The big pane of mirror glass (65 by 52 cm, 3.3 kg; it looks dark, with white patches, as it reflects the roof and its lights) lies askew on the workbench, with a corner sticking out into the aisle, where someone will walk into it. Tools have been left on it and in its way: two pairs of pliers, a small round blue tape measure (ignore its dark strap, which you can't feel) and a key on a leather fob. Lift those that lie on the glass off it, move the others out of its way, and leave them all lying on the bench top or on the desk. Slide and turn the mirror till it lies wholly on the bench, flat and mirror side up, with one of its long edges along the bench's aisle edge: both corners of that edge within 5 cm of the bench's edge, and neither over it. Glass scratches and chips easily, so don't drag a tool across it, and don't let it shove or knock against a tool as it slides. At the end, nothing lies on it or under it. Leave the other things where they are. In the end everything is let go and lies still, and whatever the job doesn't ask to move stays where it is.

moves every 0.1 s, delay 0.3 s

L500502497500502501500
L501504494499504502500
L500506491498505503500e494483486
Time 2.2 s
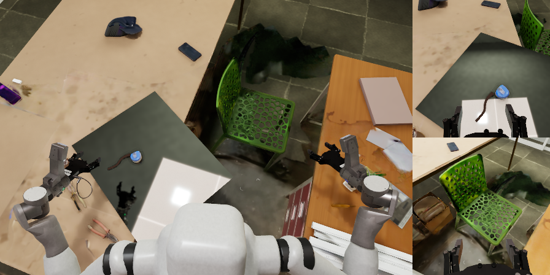C567 R611735341467556576592500540070e617731218 L386739329525558577595500469071e395739211

L500506491498505504500e493480484
L499514481496511508500
L501519473495517511500
L501524464494522515500
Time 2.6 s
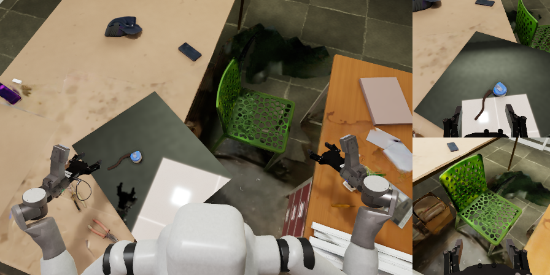C567 R611735341467556576592500540070e617731218 L387740327528560575593504463071e394735207

L502526459493525516500e494461475
L502528457493526516500e494459477
L501530456492526517500
L502529456492526517500
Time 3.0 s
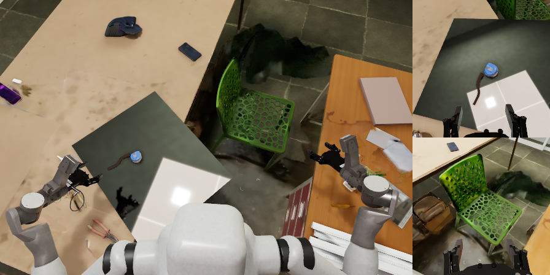C567 R611735341467556576592500540070e617731218 L389748314536570561574517436071e393725200

L503527457493526517500e498459485
L503528456492527517500
L503528456492527517500
L504527457492527517495
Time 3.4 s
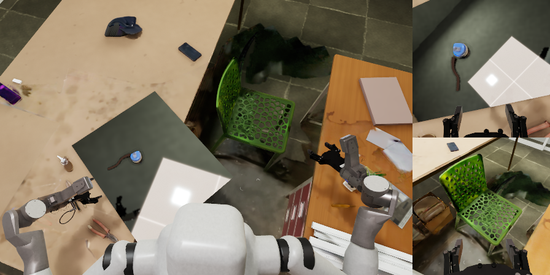C567 R611735341467556576592500540070e617731218 L390759297536584539539525411071e392711193

L505526457493526516495
L506526457493527516500
L506526457493527516500
L507523462494524513500
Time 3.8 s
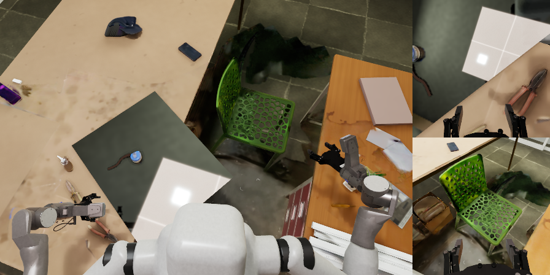C567 R611735341467556576592500540070e617731218 L391770280524596517496519402067e394702188

L507520466495520511500
L506513478496513507500
L506507488498506503500
L502504494499504502500
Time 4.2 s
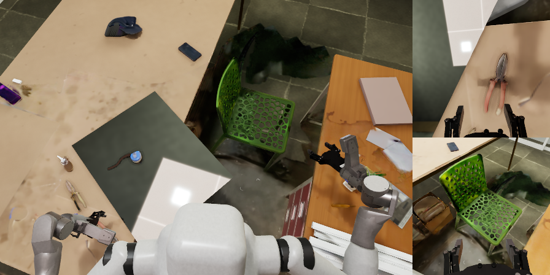C567 R611735341467556576592500540070e617731218 L392780265506600504459506409066e398700183

L502503495
L501502496499502501500
L501502495499503501500e504505497
L501503495499503501500e505505497
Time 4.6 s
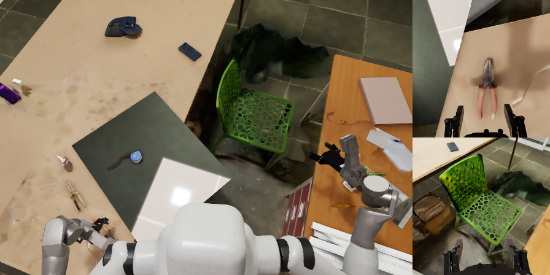C567 R611735341467556576592500540070e617731218 L393782261503600501453502412066e401699181

L501502497500502501500
L501501498
hold
hold
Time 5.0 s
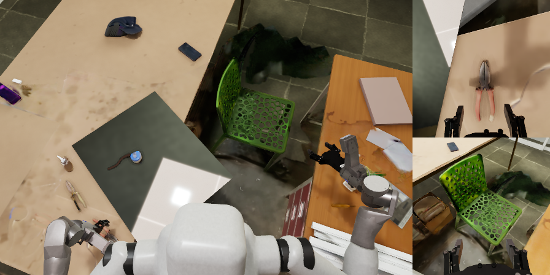C567 R611735341467556576592500540070e617731218 L393783260501600500450500414066e402700181

hold
L500507500
L499514500
L499524498
L498531498
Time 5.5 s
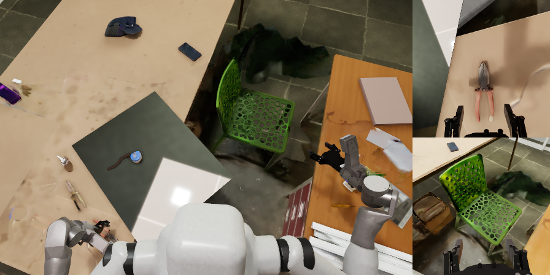C567 R611735341467556576592500540070e617731218 L393784259500600500449500414066e402701181

L500529498
L501524499
L501517500e501513502
L500512501e501511502
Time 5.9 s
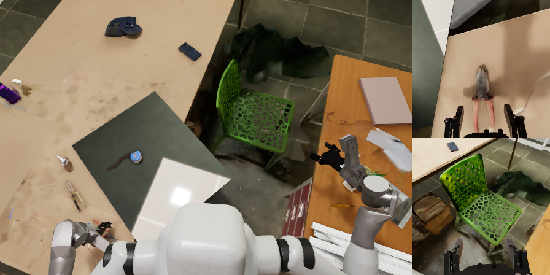C567 R611735341467556576592500540070e617731218 L392794259500600500449500414066e402704181

L500506501
L500502500
hold
hold
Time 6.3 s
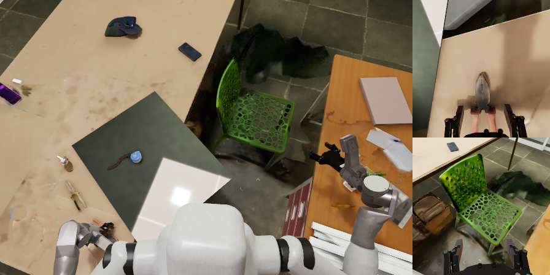C567 R611735341467556576592500540070e617731218 L393800259501600500449500414066e402708182

L499500500500500501460
L499500500500500501460
L501500500500500500460
L501500500500500500460
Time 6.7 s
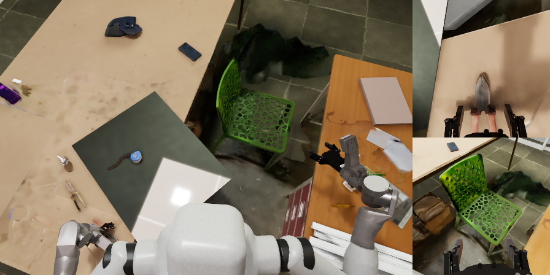C567 R611735341467556576592500540070e617731218 L392800259500600500449500414054e402708182

L500500500500500500460
L500500500500500500460
hold
hold
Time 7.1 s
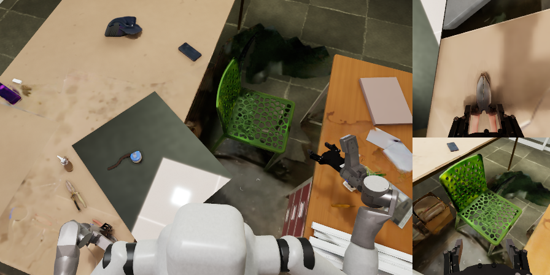C567 R611735341467556576592500540070e617731218 L392800259500600500449500414042e402708182

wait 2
L500490500
L500480500
L489467495500499501490
L480459490500497501490
L459473479500493502490
L444490470500490502490
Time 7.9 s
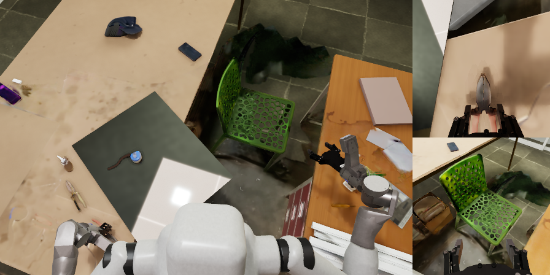C567 R611735341467556576592500540070e617731218 L393792258502600500450501413042e404705180

L438499465499487501490
L441500467499487501490
L454510474500490501490
L467519482500493501490
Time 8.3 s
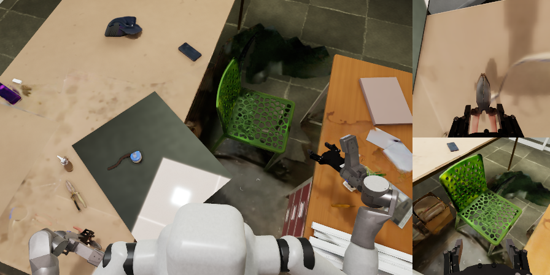C567 R611735341467556576592500540070e617731218 L374786248501600500460501408042e407702177

L486527493500497500490
L495530499
L502523503e497508504
L501514502e496501503
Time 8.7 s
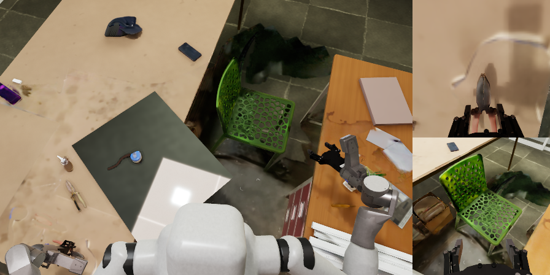C567 R611735341467556576592500540070e617731218 L360793239499600499470499405042e407705178

L499506500500500500516
L499502500500500500516
L498500501500500500514
L498499500
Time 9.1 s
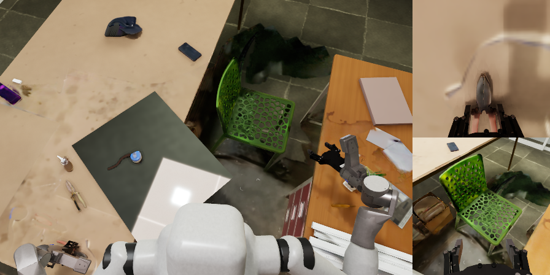C567 R611735341467556576592500540070e617731218 L361799240500600500470500405043e407709179

L499499501
hold
hold
hold
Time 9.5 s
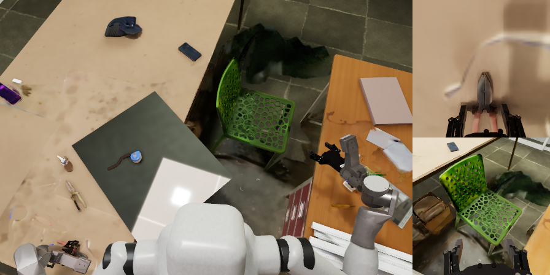C567 R611735341467556576592500540070e617731218 L361799240501600500470500405057e407708179

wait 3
L500490500
L500481500
L502468507501498499500
L507460515501495497500
L515473534502489493500
L522489549502485490500
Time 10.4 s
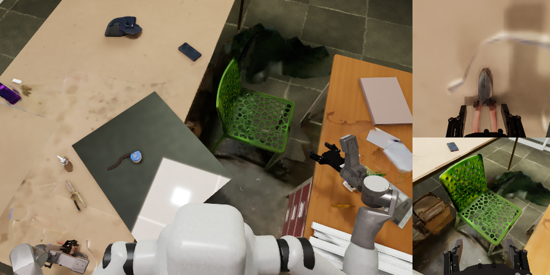C567 R611735341467556576592500540070e617731218 L362792242502600501472502404057e405704180

L527497555503484488500e474510523
L528499556503483487500e477516523
L528498559505483487505
L527498560505483487505
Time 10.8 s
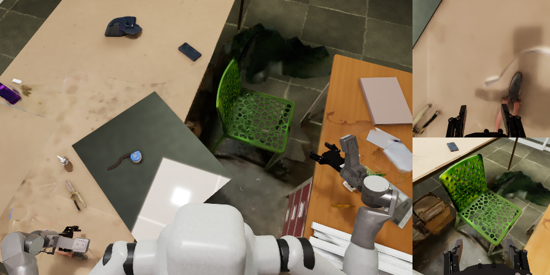C567 R611735341467556576592500540070e617731218 L370785259515599506493507400057e397699185

L527498559504482487505
L527498559504483488500
L528497559504483488500
L528497558504483487500
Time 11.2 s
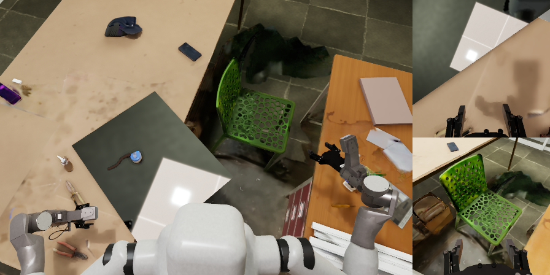C567 R611735341467556576592500540070e617731218 L381784283531593519522512403062e389704195

L527498558505483487500
L527498558504482488500
L528498557504482488505
L528498558504483488505
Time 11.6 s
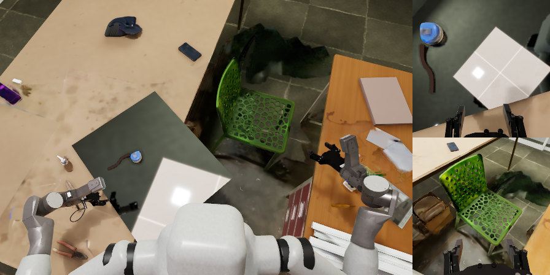C567 R611735341467556576592500540070e617731218 L392782307541585534549511414063e382706206

L525499551503485489505
L521499545503487491500
L514499529502492494500
L508500516501496497500
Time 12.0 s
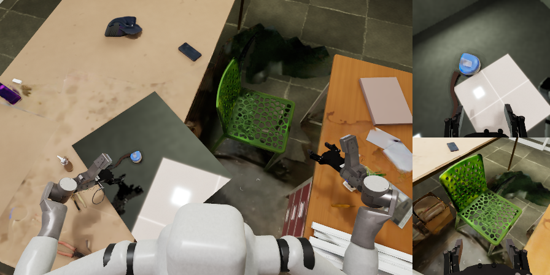C567 R611735341467556576592500540070e617731218 L403781330544575550571505430068e377707217

L503500510501497498500
L502500507
L501500507501498499500
L502499507
